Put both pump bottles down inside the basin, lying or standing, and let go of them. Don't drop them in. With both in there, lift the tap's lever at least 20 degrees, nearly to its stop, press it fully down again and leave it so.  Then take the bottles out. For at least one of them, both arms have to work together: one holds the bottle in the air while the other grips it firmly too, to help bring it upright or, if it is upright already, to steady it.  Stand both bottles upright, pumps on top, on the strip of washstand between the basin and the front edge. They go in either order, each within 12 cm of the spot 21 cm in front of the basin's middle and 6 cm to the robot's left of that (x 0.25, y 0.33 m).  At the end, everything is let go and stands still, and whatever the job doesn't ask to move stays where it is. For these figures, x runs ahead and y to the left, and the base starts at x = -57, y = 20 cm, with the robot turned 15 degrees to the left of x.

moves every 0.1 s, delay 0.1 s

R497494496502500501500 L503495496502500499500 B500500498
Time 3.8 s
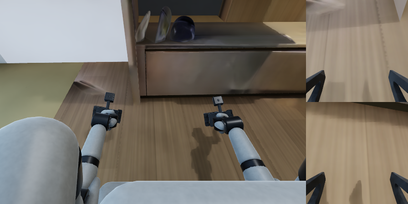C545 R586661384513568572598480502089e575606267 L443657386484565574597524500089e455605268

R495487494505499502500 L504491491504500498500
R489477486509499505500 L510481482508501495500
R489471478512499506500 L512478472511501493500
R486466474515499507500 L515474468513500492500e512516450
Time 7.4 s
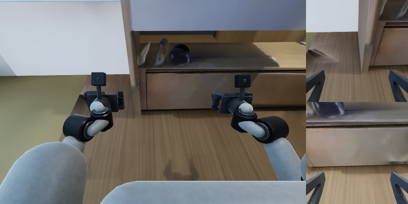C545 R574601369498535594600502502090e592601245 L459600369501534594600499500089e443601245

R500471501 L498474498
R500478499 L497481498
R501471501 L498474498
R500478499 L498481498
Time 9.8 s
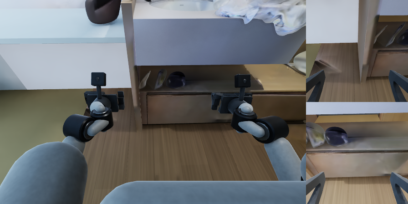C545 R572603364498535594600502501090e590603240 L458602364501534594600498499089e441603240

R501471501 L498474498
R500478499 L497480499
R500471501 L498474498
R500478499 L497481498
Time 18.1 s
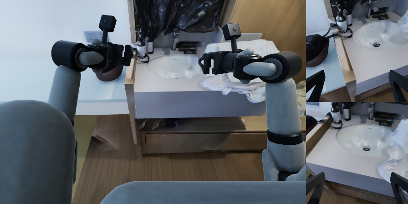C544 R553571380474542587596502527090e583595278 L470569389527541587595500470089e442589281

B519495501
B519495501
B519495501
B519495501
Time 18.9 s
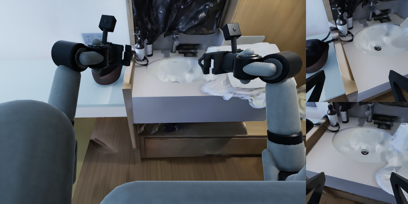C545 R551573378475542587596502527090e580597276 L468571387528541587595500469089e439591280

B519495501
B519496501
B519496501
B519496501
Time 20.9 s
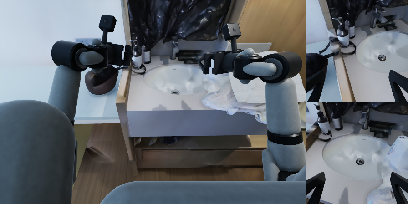C547 R551574374475542587596502527090e580599272 L468572384528541587595500469089e439592276

B519495501
B519495501
B519495501
B519495501
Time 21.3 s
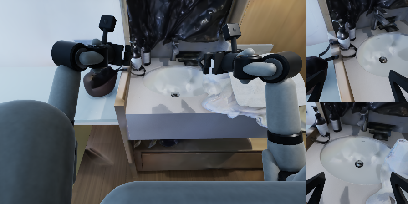C546 R554573375476542587596502526090e583597273 L471570385529541587595500469089e442591277

B518495501
B518495501
B518495501
B519495501
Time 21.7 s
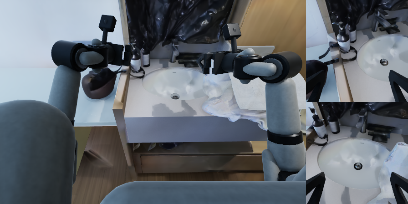C545 R555573379475542587596502527090e585597277 L473570388528541587595500470089e444591280

B519495501
B519495501
B519495501
B519495501
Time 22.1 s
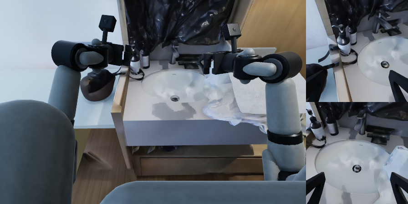C545 R554573378475542587596501527090e583597276 L471570388528541587595500469089e442590280

B519495501
B518495501
B518496501
B518496501
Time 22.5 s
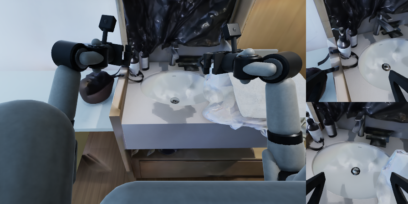C545 R554570379476542587597501526090e582594277 L471567390529541586595500469089e441588282

B519496501
B519495501
B519495501
B519495501
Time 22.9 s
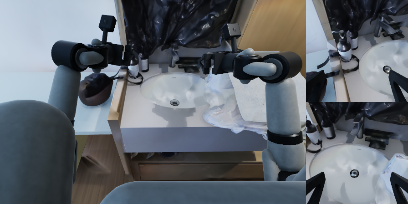C545 R551571374475542587596501527090e580595272 L468568384528541587595500469089e439589276

B519495501
B519495501
B518495501
B518495501
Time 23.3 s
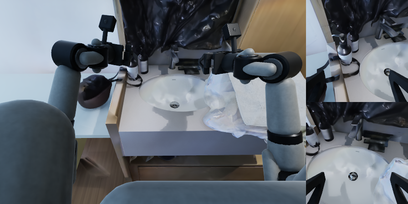C545 R551572378475542587596501527090e581596276 L469569387528541587595500470089e440590279

B518495501
B519495501
B519495501
B519495501
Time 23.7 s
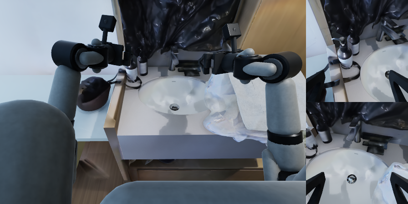C545 R554572378475542587596501527090e583596276 L471569388528541587595500469089e442590280

B519495501
B519495501
B519495501
B518496501
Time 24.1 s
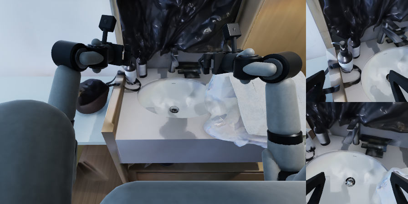C545 R550572380476542587596501526090e579597278 L468570390529541587595500469089e438590282

B518496501
B518496501
B519495501
B519495501
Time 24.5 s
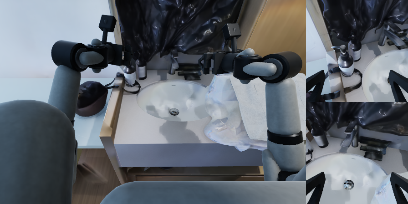C546 R554572376475542587596501527090e583596274 L471569385528541587595500469089e442590277

B519495501
B519495501
B519495501
B518495501
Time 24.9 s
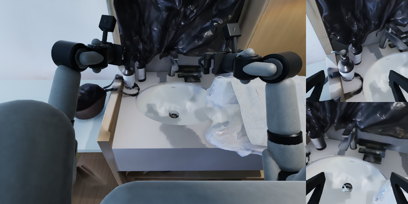C546 R554574376476542587597501526090e582598273 L471571386529541586595500468089e441592278

B518495501
B518495501
B514496501
B509497501
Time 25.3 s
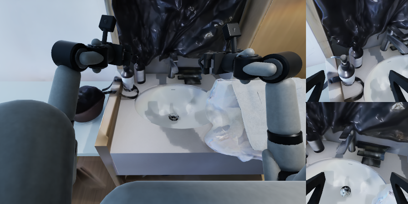C546 R553570378474542587596501528090e583595276 L470568387527541587595500470089e442588279

B505498500
hold
hold
hold
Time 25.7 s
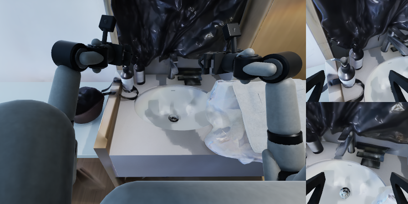C545 R553571378475542587596501527090e583596276 L470569387528541587595500470089e441589279

hold
L499507502500500501479
L497514505499500501479
L493527508499499500490
L491533510499498500500
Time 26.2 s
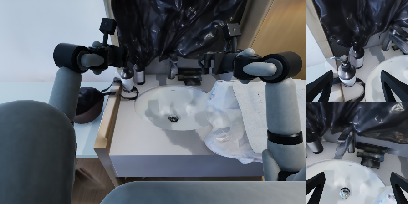C545 R553571378475542587596501527090e583596276 L470572389528542586595500470066e441590278

L492533509
L493527508499498501500
L494521507
L496518506
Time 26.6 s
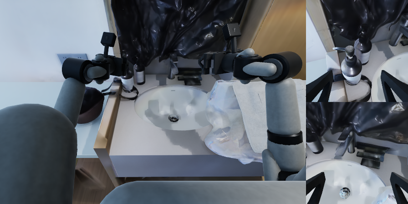C545 R553571378475542587596501527090e583596276 L466584392525543586596499472067e440591275

L496517505
L497513504
L498509503500499501500
L498507502
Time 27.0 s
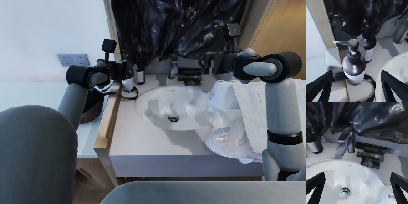C545 R553571378475542587596501527090e583596276 L465591394525544586596499473067e440592274

L498506503
L498506503
L499507502
L499506502
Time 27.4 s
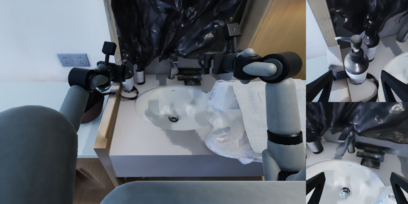C545 R553571378475542587596501527090e583596276 L464593395524544587596500474067e440592274

L499504502
L500502501e504502500
Le504502500
hold
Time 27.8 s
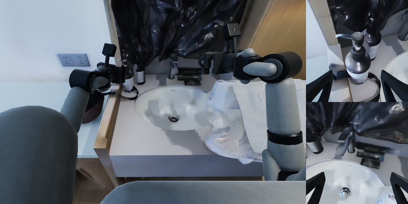C545 R553571378475542587596501527090e583596276 L464595395524544586596501473067e440592274

hold
hold
L502502507
L503505513
L507510523
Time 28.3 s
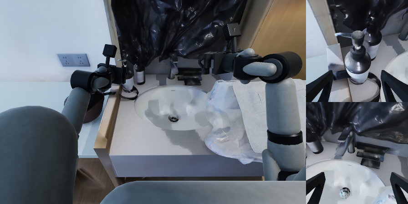C545 R553571378475542587596501527090e583596276 L464597397523545586597500474067e441592275

L510508531
L508503523
L507501519
L507504522
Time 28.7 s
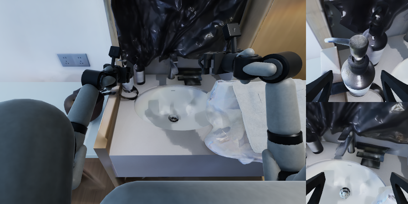C545 R553571378475542587596501527090e583596276 L466602405523546586597500474067e444590280

L507505518
L506500511
L503496506501500500460
L503496504501500500460
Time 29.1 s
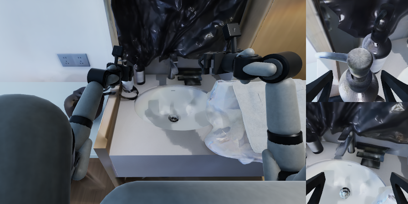C545 R553571378475542587596501527090e583596276 L468604411523545586597500474060e447588285

L501498501501500500460
L501499501501500500468
L500498501500500500473
L500497501501500500473
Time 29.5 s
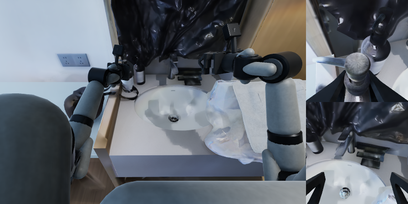C545 R553571378475542587596501527090e583596276 L468604412523544586597500474029e447588286

L500499501500500500473
L500490500
L500480500
L500461500
L500442502
L497441504504499500490
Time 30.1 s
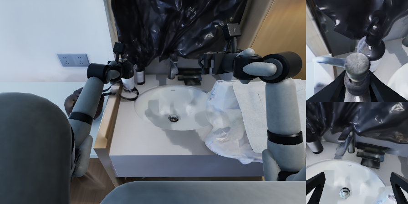C545 R553571378475542587596501527090e583596276 L470599410525548584596498473029e447586287

L497453503504499501490
L498478500
L499490500
L498492500
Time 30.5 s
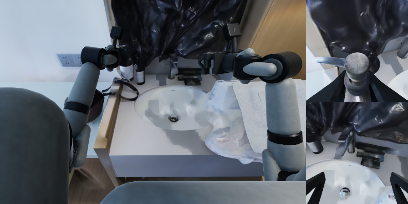C545 R553571378475542587596501527090e583596276 L469586411524545586596500473029e446583290

L498492500
L498492501
L498492501
L498492501
L499493500
L500496500
